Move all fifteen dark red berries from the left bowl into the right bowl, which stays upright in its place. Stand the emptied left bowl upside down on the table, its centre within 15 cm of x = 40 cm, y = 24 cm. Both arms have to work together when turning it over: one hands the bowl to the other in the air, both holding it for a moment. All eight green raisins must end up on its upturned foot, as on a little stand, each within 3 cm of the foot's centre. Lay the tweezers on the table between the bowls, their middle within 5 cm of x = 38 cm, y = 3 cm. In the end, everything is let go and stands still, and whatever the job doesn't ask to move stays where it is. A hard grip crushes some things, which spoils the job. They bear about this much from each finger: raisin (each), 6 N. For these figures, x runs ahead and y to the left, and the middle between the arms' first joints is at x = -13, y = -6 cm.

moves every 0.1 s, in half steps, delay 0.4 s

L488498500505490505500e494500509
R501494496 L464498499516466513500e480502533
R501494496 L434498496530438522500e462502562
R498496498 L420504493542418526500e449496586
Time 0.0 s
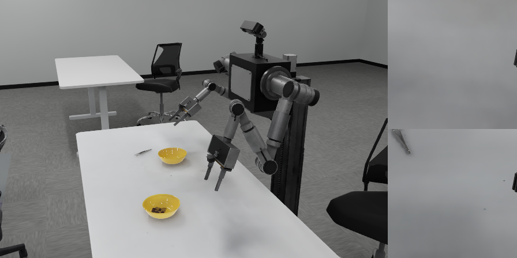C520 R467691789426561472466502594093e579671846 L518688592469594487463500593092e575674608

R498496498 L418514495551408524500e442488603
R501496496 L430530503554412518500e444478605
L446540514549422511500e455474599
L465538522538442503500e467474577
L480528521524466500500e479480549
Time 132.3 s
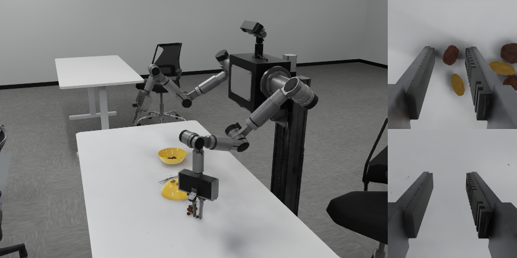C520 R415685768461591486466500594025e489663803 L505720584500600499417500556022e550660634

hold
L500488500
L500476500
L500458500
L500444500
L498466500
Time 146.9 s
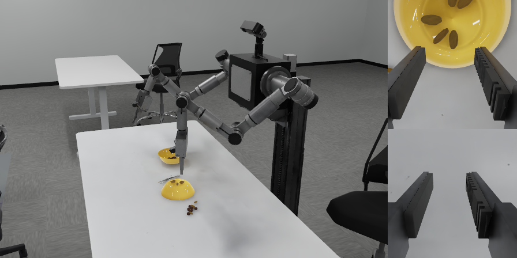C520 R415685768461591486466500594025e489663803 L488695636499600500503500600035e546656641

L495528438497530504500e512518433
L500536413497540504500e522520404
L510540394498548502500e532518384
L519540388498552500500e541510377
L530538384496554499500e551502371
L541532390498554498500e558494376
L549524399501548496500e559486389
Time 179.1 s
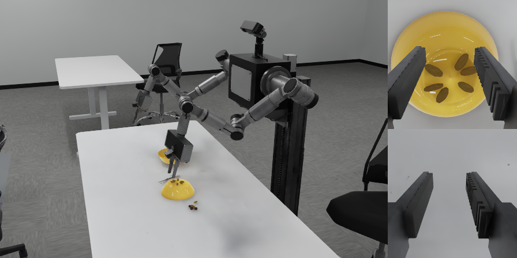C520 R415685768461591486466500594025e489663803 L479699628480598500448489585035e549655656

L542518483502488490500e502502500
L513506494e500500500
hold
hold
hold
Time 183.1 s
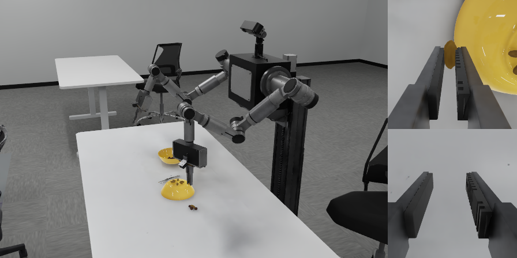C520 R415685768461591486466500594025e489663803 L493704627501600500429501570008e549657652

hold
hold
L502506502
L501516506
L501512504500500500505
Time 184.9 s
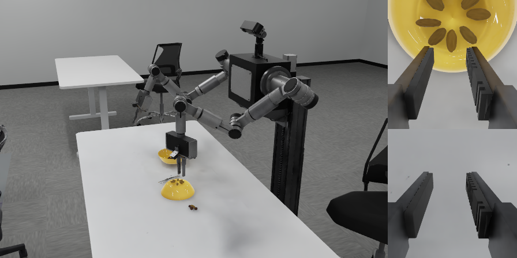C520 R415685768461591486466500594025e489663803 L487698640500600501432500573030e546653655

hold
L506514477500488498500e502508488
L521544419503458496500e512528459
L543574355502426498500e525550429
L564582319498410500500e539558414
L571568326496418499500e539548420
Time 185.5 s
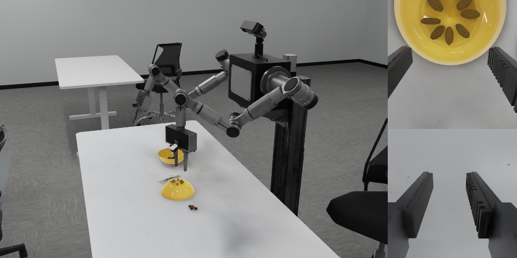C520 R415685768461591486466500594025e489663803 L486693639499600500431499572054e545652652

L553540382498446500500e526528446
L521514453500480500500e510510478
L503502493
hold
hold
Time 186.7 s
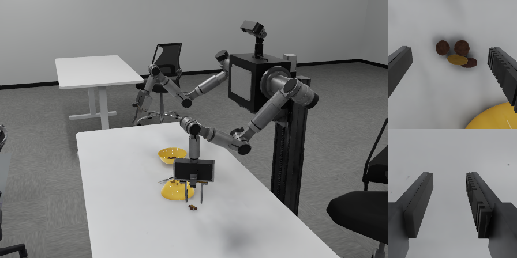C520 R415685768461591486466500594025e489663803 L501711598500600500401500510051e553663634

L500518500
L500518500
L500516500
L500512500
L502508500
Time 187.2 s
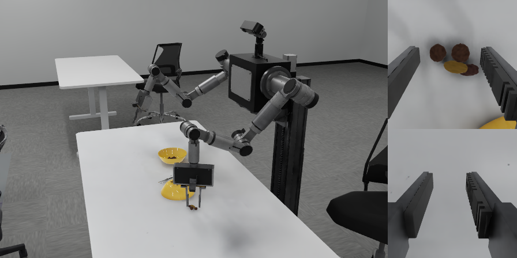C520 R415685768461591486466500594025e489663803 L501717599499600500401499511044e554665634

L502504500500500500476
L500500500500500500476
L500500500500500500486
L500500500500500500495
L500500500500500500495
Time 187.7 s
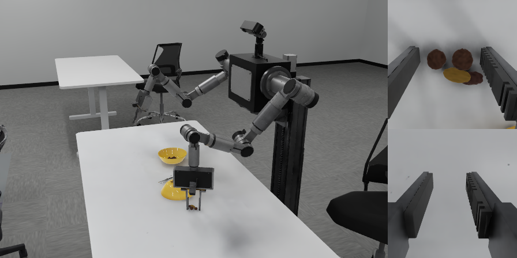C520 R415685768461591486466500594025e489663803 L501720599500600500401500511043e556666634

L500500500500500500495
L500488500500500500505
L500476500
L500440500
L498404500
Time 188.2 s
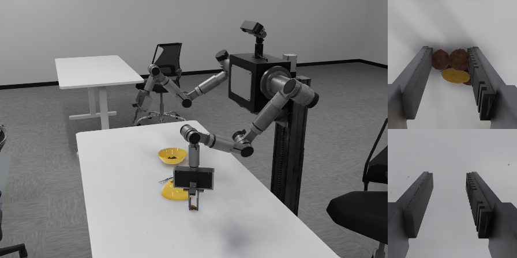C520 R415685768461591486466500594025e489663803 L501720599500600500401500511025e556666634

L496436499
L498482500
hold
hold
hold
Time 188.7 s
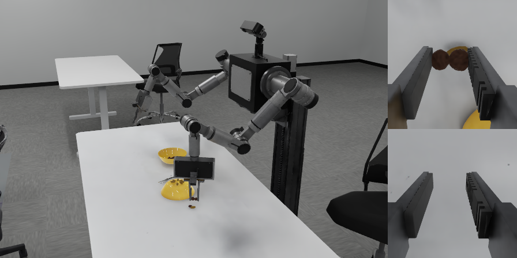C520 R415685768461591486466500594025e489663803 L501707599499600500401499511025e552662633

L493500503498504502500e500500502
L478498510497514504500e500500502
L457496524495526507500e497498504
L437492541492538511500e497498507
L421490563492552513500e494496511
L411488583489562514500e493496513
L410486601489566516500e493496515
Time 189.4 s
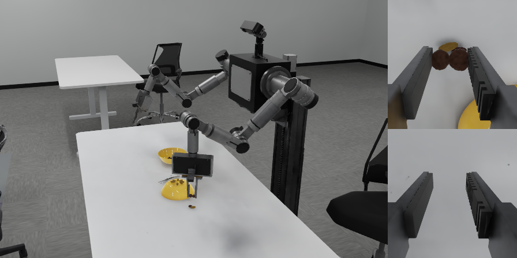C520 R415685768461591486466500594025e489663803 L498706600498600498402498518025e551661634

L409488625488574518500e495496517
L418488647488580518500e494496519
L433492662487580516500e492494521
L447496677487582516500e494492523
L466500683489582516500e493494525
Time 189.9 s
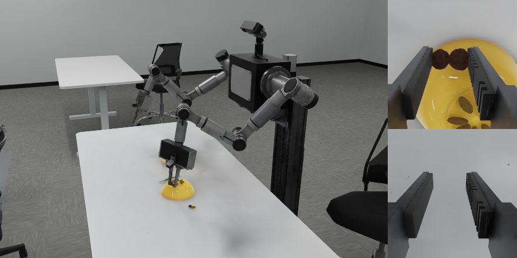C520 R415685768461591486466500594025e489663803 L475702621481598494427490567025e549660637

L488506683489580514500e496494524
L507512678490576512500e496494524
L520514664490568512500e496494524
L533518651490564510500e496494522
L541520630490558508500e496494520
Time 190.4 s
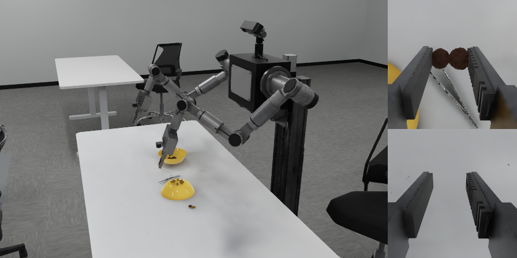C520 R415685768461591486466500594025e489663803 L461701662466594502488494599025e547658642

L541520609493548507500e499494518
L537518586495538505500e499496514
L530514558495528503500e500498510
L518508534498516502500e501500506
L506502513e500500500
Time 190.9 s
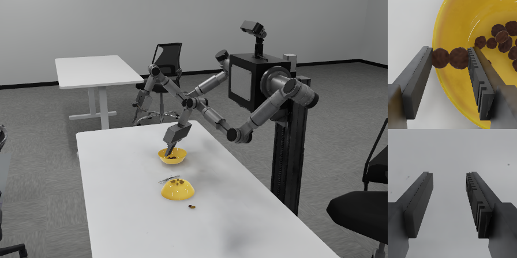C520 R415685768461591486466500594025e489663803 L467705707462591517554507584025e546656648

hold
hold
hold
hold
L495506507
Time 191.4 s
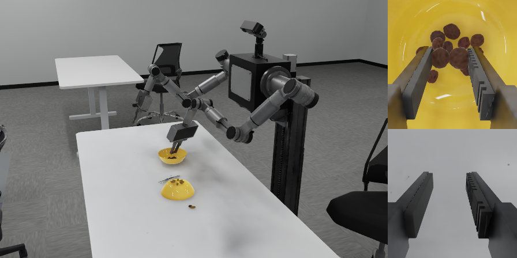C520 R415685768461591486466500594025e489663803 L473708718464591522568510573025e546655651

L487514514
L485514514e514508533
L488512512e519510540
L489512516
L487512514
L492506509
L498502502500500500514e513508519
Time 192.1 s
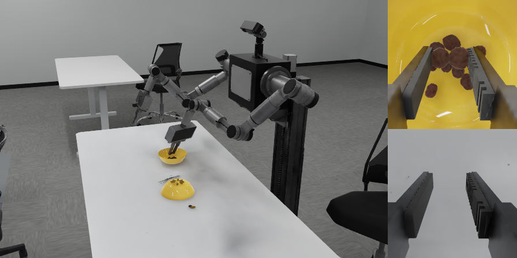C520 R415685768461591486466500594025e489663803 L470710721463591522568510573025e547655655

L498500500500500500507e514510515
hold
hold
hold
hold
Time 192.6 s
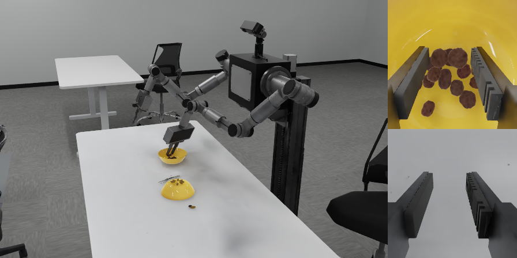C520 R415685768461591486466500594025e489663803 L468712723463590522568510573032e548655660

hold
L503488496
L503478493
L506458489
L509444485e502502502
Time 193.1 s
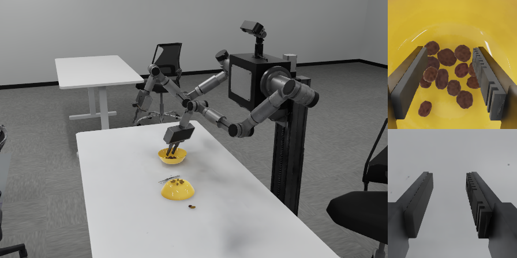C520 R415685768461591486466500594025e489663803 L468712723463590522568510573032e549655661

L504464491e505502505
L500490498
hold
hold
L497500493e502504498
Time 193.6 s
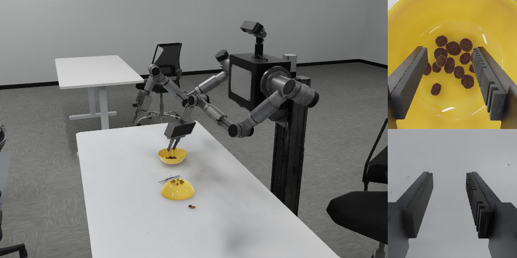C520 R415685768461591486466500594025e489663803 L470704721464591522568509573032e549655660

L486496477500498502500e501504496
L474490452497494504500e500502492
L463484428495492503500e498500491
L459482405494490501500e496498491
L457482382492488500500e496500487
L460484364492486500500e497500485
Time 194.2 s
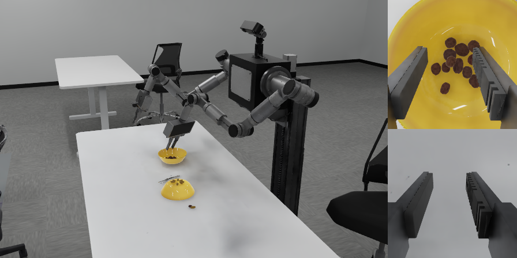C520 R415685768461591486466500594025e489663803 L468702717462590522567510574032e549655660

L468488343490482498500e497502483
L483494330491480494500e497500485
L500500325491480492500e499500486
L521508325492480488500e499500486
L541514323493480484500e499498486
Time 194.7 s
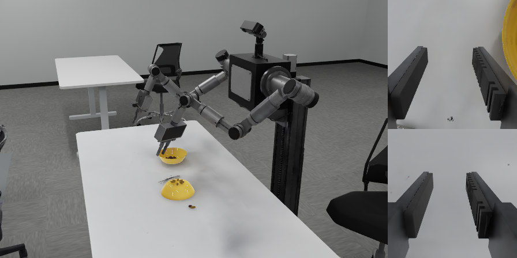C520 R415685768461591486466500594025e489663803 L457699687460591511559516580032e548656657

L562518333495480483500e498500487
L579524348498478479500e500500488
L590528368500480478500e498498489
L598530390502482478500e500498492
L600530411504484478500e501500494
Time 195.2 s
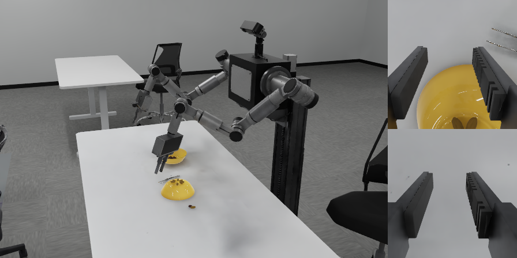C520 R415685768461591486466500594025e489663803 L462701640470595498546517587032e548656653

L596526431506486481500e499498494
L587522449507488483500e499498496
L571518467507490487500e499498496
L553512477506492491500e498498498
L530508489505496495500e498498498
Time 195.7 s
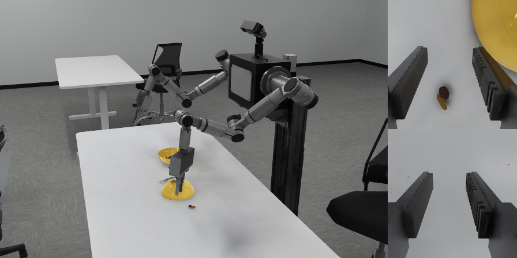C520 R415685768461591486466500594025e489663803 L487708610490599495533508594032e548656651

L511502496e498498498
hold
hold
hold
hold
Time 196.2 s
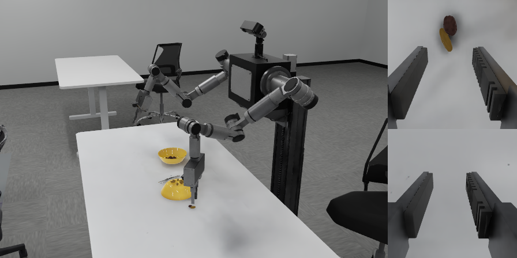C520 R415685768461591486466500594025e489663803 L501712603499600500527500596032e548655650

L502506500500486500485
L502514500500472500485
L502516498500468498492
L502516498500466498500
L502514498498466500500
L502516500500468500500e508512500
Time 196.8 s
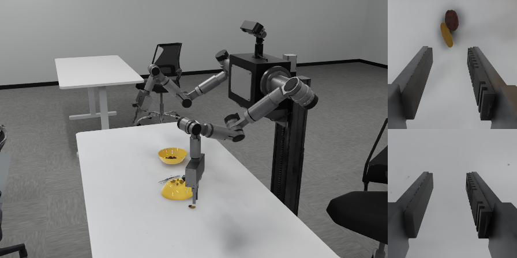C520 R415685768461591486466500594025e489663803 L502713602500600500520500598022e548655650

L502518500500482500500e512516492
L502520498
L500518500
L500516502
L500512502
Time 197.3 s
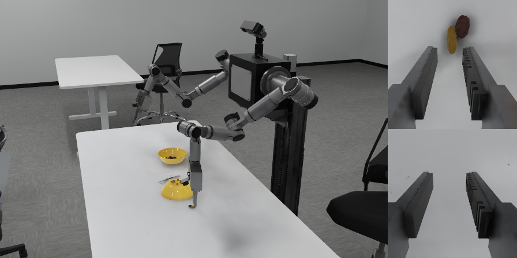C520 R415685768461591486466500594025e489663803 L502716602500600500490500600018e548655651

L500508500
L500504500500500500489e506510491
L500502500500500500489e505510493
L500502500500500500495
hold
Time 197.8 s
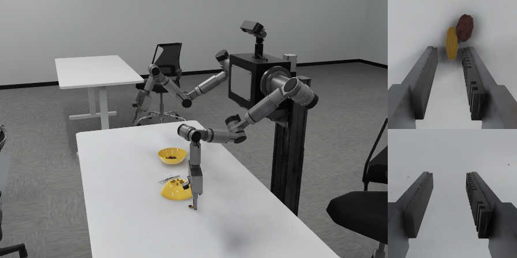C520 R415685768461591486466500594025e489663803 L502720602500600499490500599018e549657651

hold
hold
hold
L500488500
L500476500
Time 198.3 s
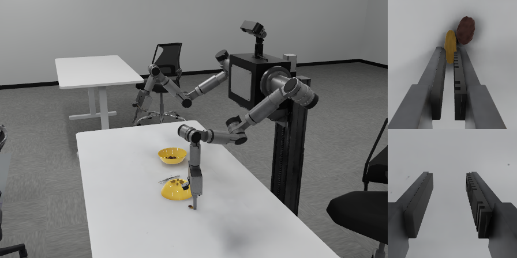C520 R415685768461591486466500594025e489663803 L502720602500600499490501599006e550658650

L500438500
L500404500500500500509
L496436499
L498484500e500500492
Le505508493
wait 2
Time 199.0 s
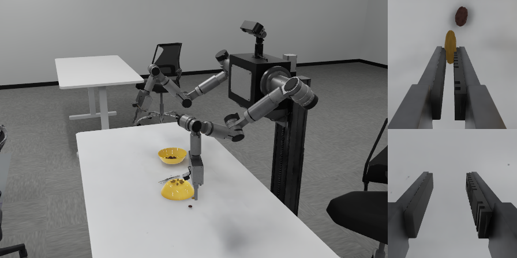C520 R415685768461591486466500594025e489663803 L503709602501600500489500599006e547655649

hold
L498498502e500500498
L489498506500496502500e500500498
L479496512500492502500e498500498
L472494519502488502500e498498498
L467492526501484504500e498498498
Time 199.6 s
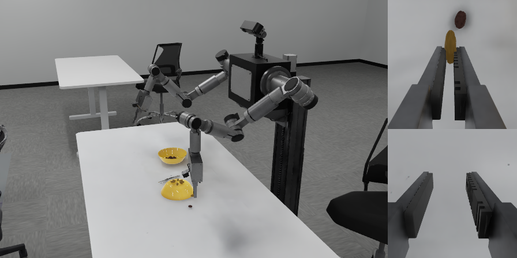C520 R415685768461591486466500594025e489663803 L502706602500600499490501599006e547654648

L463492534499482504500e498498500
L460494539500480502500e496498497
L461494544502478502500e495496495
L463494546502476500500e494496497
L466494549502476500500e494494497
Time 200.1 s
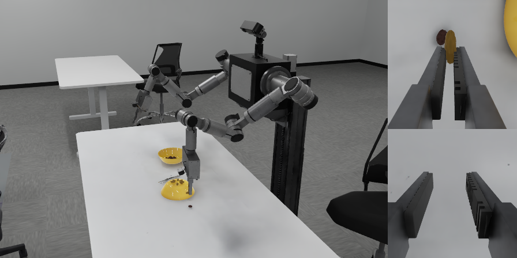C520 R415685768461591486466500594025e489663803 L496705607498600500478500598006e546654648

L468494549502476500500e496496497
L475498548502474498500e496496497
L481500547500476498500e496496497
L484500544500478498500e496498499
L488502541500480498500e496496499
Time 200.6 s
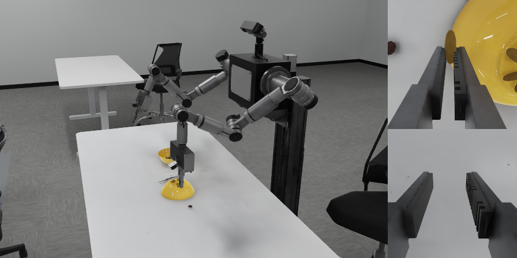C520 R415685768461591486466500594025e489663803 L486704619497600501456498590006e545653647

L491502535498482498500e496498499
L494504529499484496500e496498497
L498504520500488498500e498498498
L498502510e500500500
L499500504e500498500
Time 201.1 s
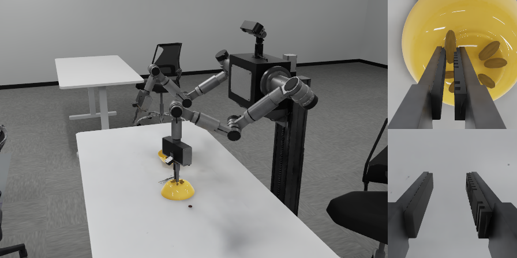C520 R415685768461591486466500594025e489663803 L481703631498600500437499578006e544652647

hold
hold
hold
hold
L498508500
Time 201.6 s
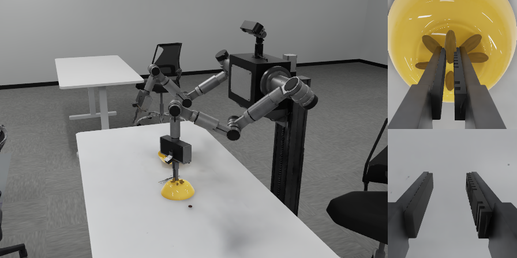C520 R415685768461591486466500594025e489663803 L481704634499600500432499573006e544652647

L498516500
L498512500500500498514
L500504500500500498506
hold
hold
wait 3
